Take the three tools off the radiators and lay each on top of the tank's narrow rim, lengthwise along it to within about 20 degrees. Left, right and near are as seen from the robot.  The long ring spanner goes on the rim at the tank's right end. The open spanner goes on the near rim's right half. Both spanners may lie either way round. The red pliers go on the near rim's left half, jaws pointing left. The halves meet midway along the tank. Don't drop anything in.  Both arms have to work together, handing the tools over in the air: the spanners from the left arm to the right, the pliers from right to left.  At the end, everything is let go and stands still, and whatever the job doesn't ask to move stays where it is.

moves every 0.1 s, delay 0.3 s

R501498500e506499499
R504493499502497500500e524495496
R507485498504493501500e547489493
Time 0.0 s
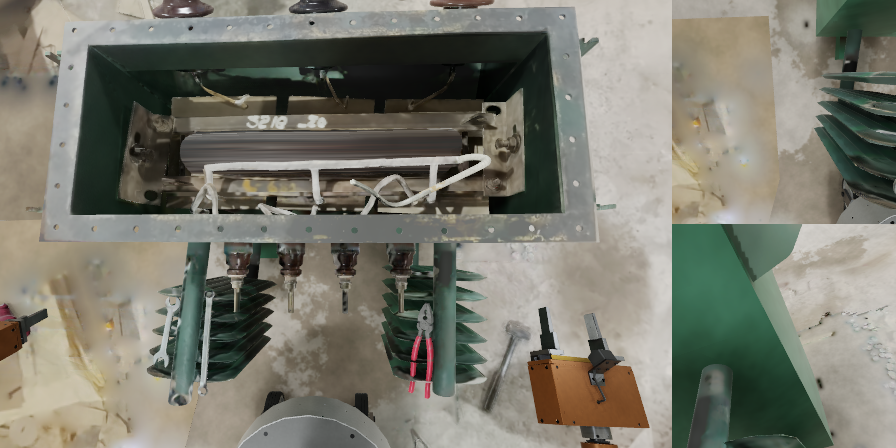C585 R585653226502538592594531485084e580638075 L356653222501597525600499500083e347646150

R509480496505491502500e567481492
R508478494504489503500e581471493
R505477490502486504500e589459497
R503478488500486505500e591448502
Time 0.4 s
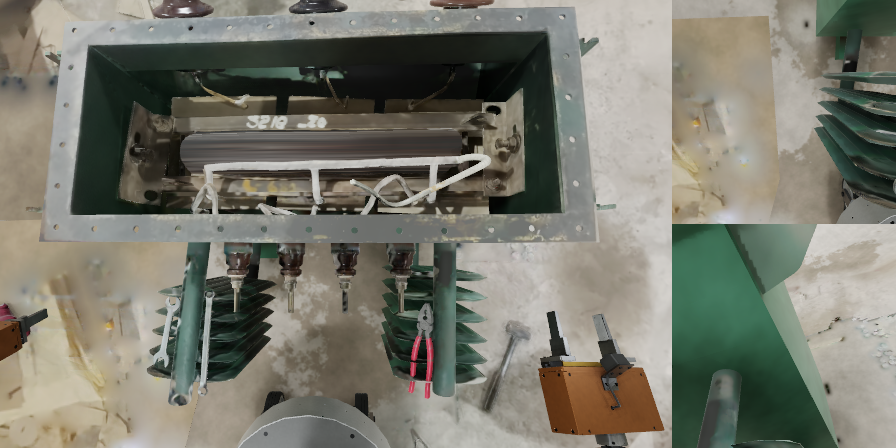C585 R587648226495534594594533493084e594635074 L356653222501597524600499500083e347646150

R500482487497486506500e587440509
R497487487494487507500e578437516
R497491487492490507500e566438521
R496494489492492505500e552444522
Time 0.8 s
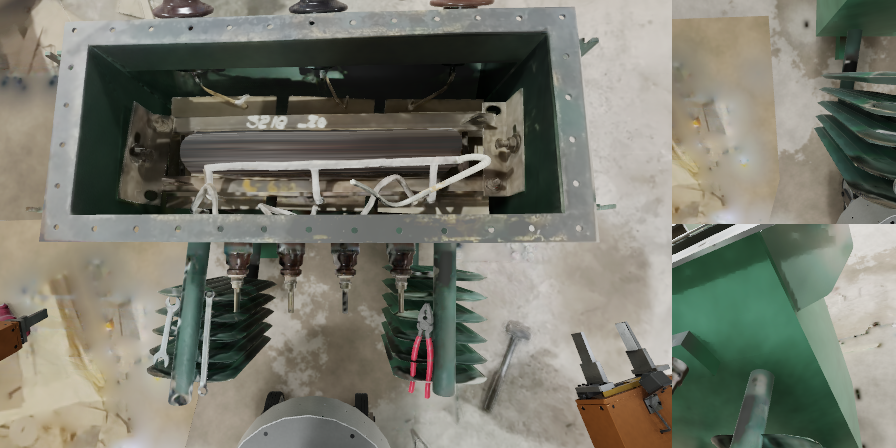C585 R589638222475531592591541511084e628618074 L356653222501597524600499500083e347646150

R497497491494494503500e536456520
R499499494496497502500e520473512
R500501498e507490505
hold
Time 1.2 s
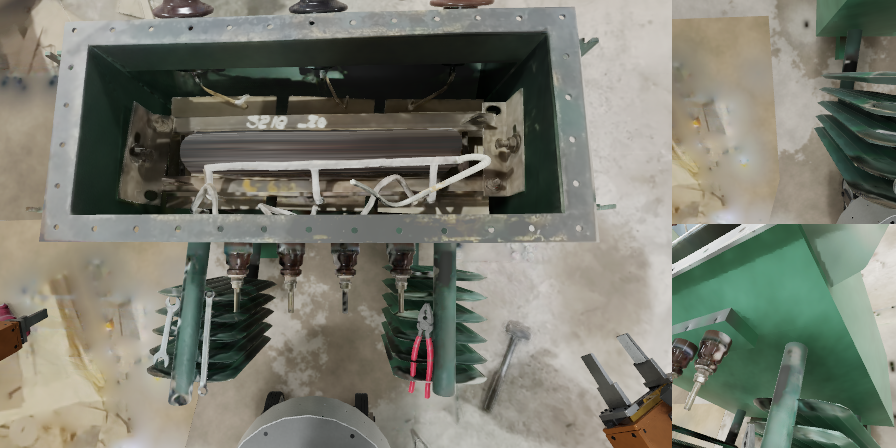C585 R587634217460537584584550518084e654595082 L356653222501597524600499500083e347646150

hold
hold
hold
R501500500e504493503
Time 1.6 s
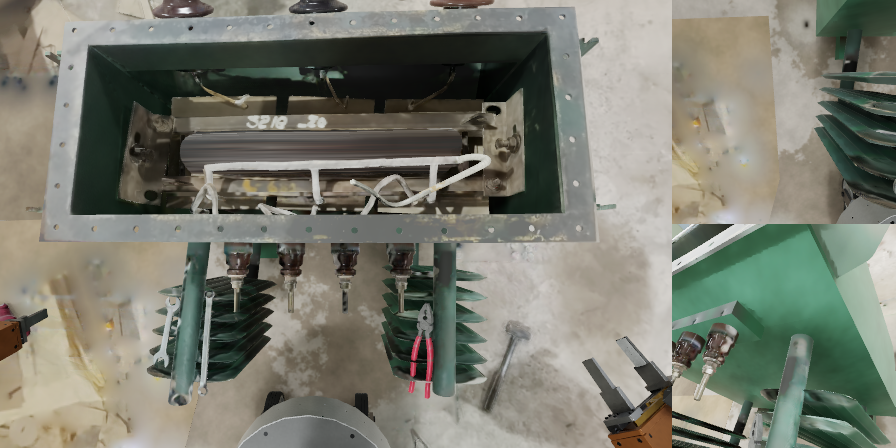C585 R587634216458539582583552519084e658589084 L356653222501597524600499500083e347646150

R505498500500499498500e507489504
R511496502499499496500e509484505
R517493504499499495500e511478507
R520490505499498492500e514472510
R521488507499497491500e516466514
R521485510499496489500e518460519
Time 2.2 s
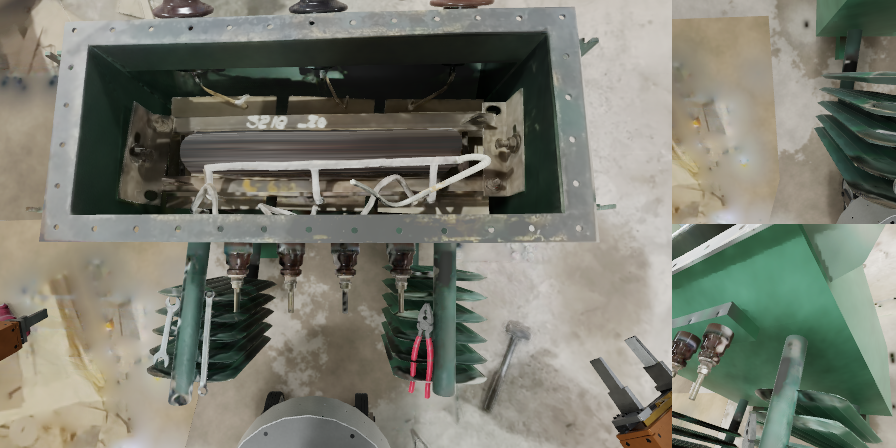C585 R590633217458540582585549519084e661584086 L356653222501597525600499500083e347646150

R518482512498495488500e518456525
R513480514498493487500e517453531
R505479517498492488500e515451537
R496479520498491488500e512451545
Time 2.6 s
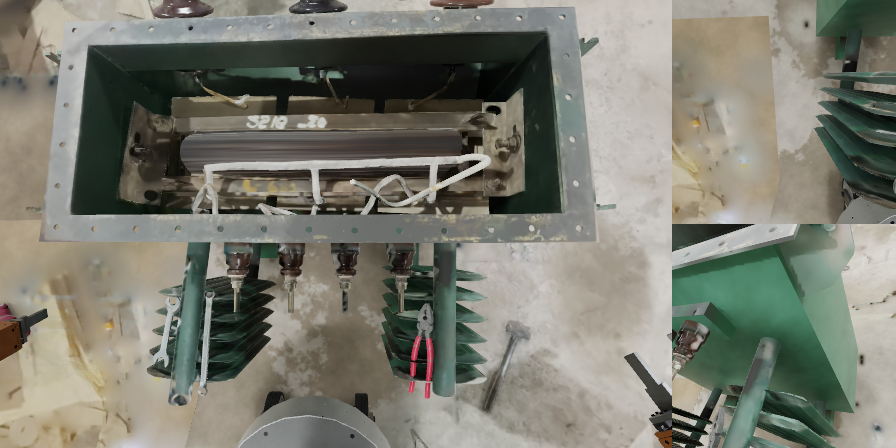C585 R599627221461547579590537523084e667570093 L356653222501597525600499500083e347646150

R485480522498489488500e508453553
R473484522497487489500e504457561
R460489522496485491500e499464568
R447494519496484493500e493472574
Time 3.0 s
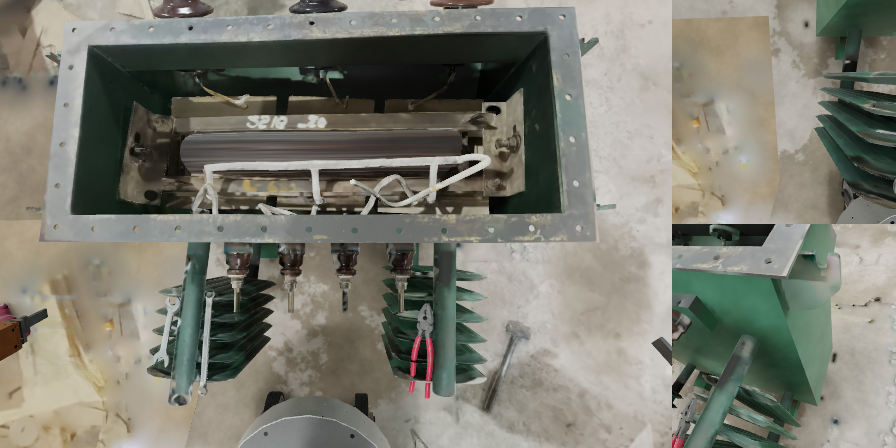C585 R600617229461556573592520533084e673550110 L356653222501597525600499500083e347646150

R434500515495483495500e487482578
R422507507494482497500e481494582
R413511500494481500500e476507581
R406515490492482502500e470521579
